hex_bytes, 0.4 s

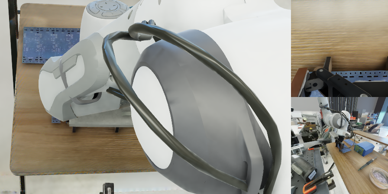R 32 859 360, 1 98 -22, -100 -1 -8, 90. Camera 859, 15 87 46, 99 -17 0

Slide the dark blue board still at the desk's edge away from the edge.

8178067C38067F780700B
